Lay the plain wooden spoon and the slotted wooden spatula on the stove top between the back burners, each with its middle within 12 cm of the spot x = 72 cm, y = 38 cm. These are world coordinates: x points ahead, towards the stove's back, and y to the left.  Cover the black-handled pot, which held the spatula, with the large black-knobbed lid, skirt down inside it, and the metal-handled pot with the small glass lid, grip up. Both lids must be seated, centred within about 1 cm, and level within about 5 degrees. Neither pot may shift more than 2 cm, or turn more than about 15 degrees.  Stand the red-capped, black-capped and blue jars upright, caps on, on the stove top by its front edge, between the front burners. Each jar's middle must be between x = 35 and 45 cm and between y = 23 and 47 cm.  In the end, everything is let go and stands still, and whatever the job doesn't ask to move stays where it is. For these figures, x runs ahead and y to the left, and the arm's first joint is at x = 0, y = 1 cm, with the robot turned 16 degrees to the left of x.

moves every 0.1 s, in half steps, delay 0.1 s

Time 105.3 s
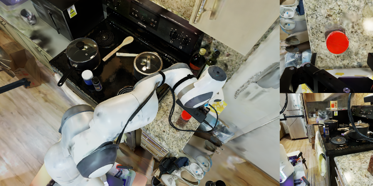C564 R572721334500600500429500570088e467634277

R496496499
R496496499
R494498498
R494498498
R495498496
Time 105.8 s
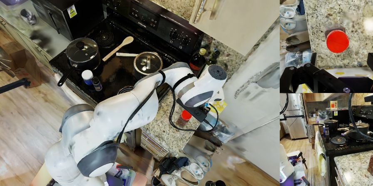C564 R572721334500600500429500571088e468634277

R495498496
R495498496
R494498498
R494500498
R494500498
R494502498
R497502497
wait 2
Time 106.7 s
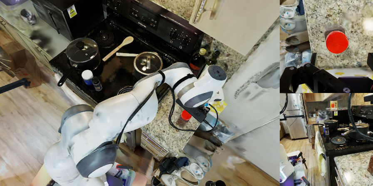C564 R571720334500600500429500571088e467634277

hold
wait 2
R503526500500496500500
R501552498500492500500
R503584500501490498500
R507608504503488497500
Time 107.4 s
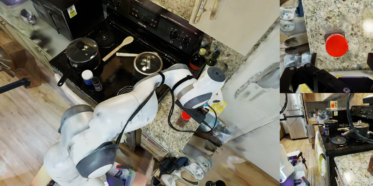C564 R570723333499600499429499570088e467634277

R510620506503490497500
R513622509501494498500
R515604510
R518584513
R518560513505496497500
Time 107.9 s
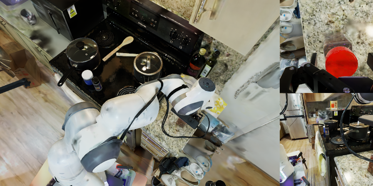C564 R569742332499600498426501568088e469636280

R519544511507496498500
R518530510507498498500
R518520510507498498500
R518514510506498500500
R518512510506498500500
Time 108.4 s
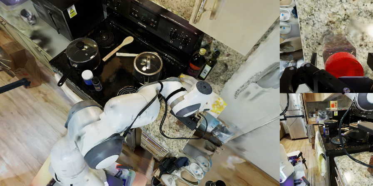C564 R569748332499600498426501567088e470637282

R518512510506498500460
R519512509504498498460
R519510509504498498460
R516508506501498498460
R512504505501498498460
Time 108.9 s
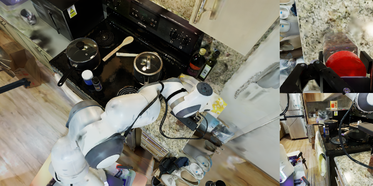C564 R570749333500600500426500567063e471637282

R506502505500500500460
R505502504500500500460
R503502503500500500460
hold
hold
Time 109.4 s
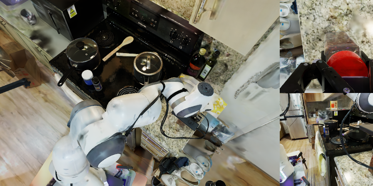C564 R571749334500600500425500567059e472638283

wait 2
R498480499
R498458499
R498446499
R497434497
R492442493
R488452490
R486460485
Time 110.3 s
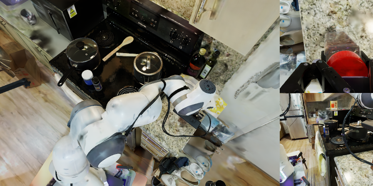C564 R573745335501600501425500566059e472638283

R485466484
R487470484
R491478487
R494488489
R495500496
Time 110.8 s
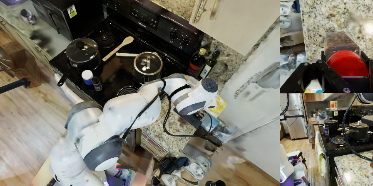C564 R572740334500600501425499566059e470636281

R496508499
R496510502
R496508502
R499506504
R502502504
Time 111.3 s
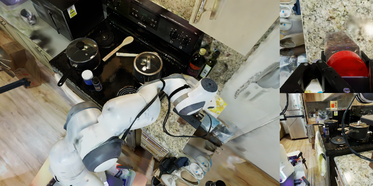C564 R571740333499600500425499567059e470636280

R506500502
R507500501
R507500501
R506500502
R506500502
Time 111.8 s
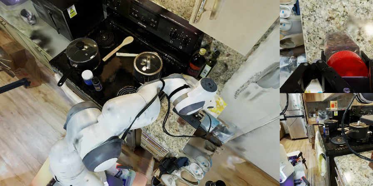C564 R571740333499600500425499567059e470636280

R503502503
hold
hold
hold
hold
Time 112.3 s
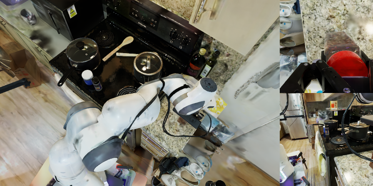C564 R571740333500600500425500567059e470636280

R500474500
R500444500
R500394500
R497350500
R491316498
R489300498
R469304502
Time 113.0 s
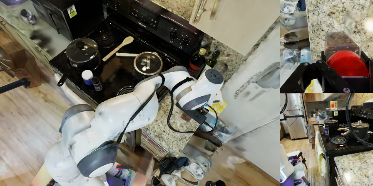C564 R573721334502600501425501566059e467634276

R450314509496502505490
R407356525496486505490
R371392539496472505490
R339444549496464505490
R321480551496460505490
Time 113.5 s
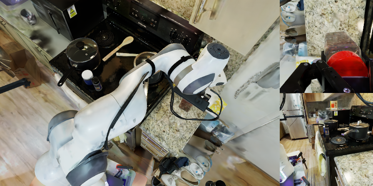C564 R561693339502600502421501561059e461630270

R309506547496460505490
R306518541496460505490
R309518538497462503490
R313518539500462500490
R320516540501462498490
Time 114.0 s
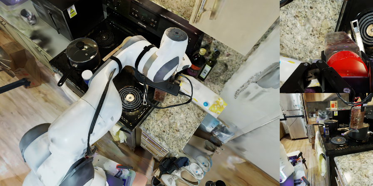C564 R528693351499600499408500539059e451627260

R322518541501464498490
R324518541501464498490
R327518544501464498490
R329516545503464500490
R330516547503464500490
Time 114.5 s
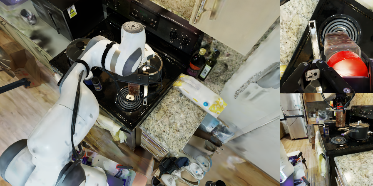C564 R495697361500600499401500515059e445626253

R332522548504462501490
R331530549503462503490
R351550544502466504490
R374566536502470504490
R410582528502482507490
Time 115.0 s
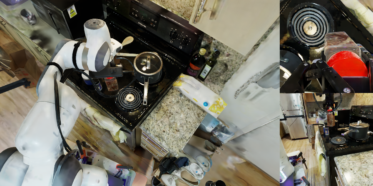C564 R465703370503600499401502490059e442626253

R434594522502490507490
R457604516499496507490
R471608512499500507490
R479602509499502507490
R483594507500502506490
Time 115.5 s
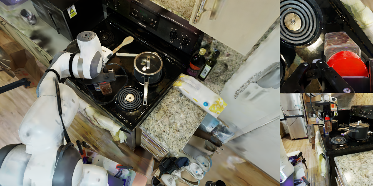C564 R456721373503600500402502483059e442626256

R486570507500504506490
R486550507500504506490
R486532507500504506490
R486524507500502506490
R488514508500502506490
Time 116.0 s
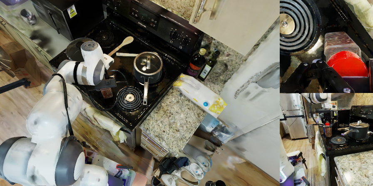C564 R455734373502600499402502483059e442626260

R488508508500502506490
R488504508500502506490
R488502508500502506490
R488502508500502506525
R489502506500502506525
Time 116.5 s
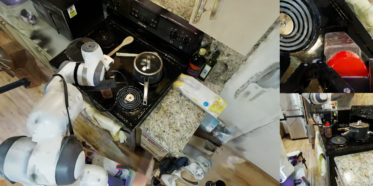C564 R455735373502600500401502483059e442626261

R493502505500502503525
R500502503500502503518
R503502503499500502510
R506502502
R506500502
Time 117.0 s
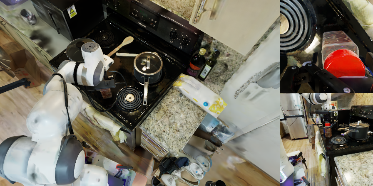C564 R453735373500600500401500484084e442626261

hold
hold
hold
hold
hold
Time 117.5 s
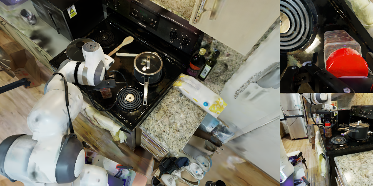C564 R454735374500600500401500484084e442626262

hold
R498500496
R498500496
R498500496
R498500496
R498500496
R498500496
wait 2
R501472498
R501446498
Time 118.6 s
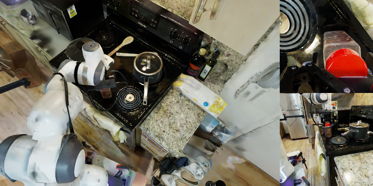C564 R454735374499600500401499484084e442626262

R500400494
R499364489
R499348480
R498350475
R498382475
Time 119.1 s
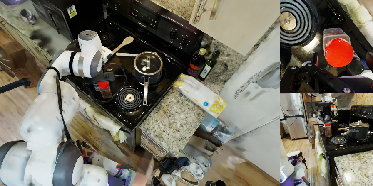C564 R454717373499600499401499484084e441626257

R500416479
R502456486
R502482491
R501496496
R503498497
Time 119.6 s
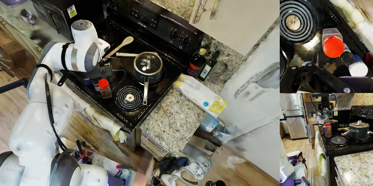C564 R453704370499600499401499483084e441626251

hold
hold
hold
hold
hold
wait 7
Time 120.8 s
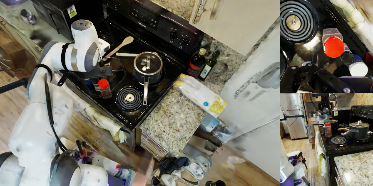C564 R453704370499600500401499484084e441626251

hold
hold
hold
hold
hold
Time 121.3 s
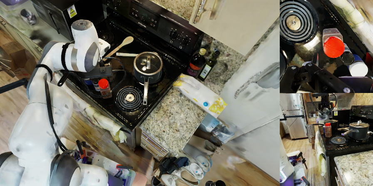C564 R453704370499600500401499484084e441626251

hold
hold
hold
hold
hold
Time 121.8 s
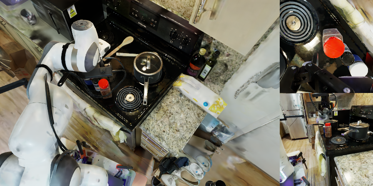C564 R454704370499600500401499484084e441626251

done
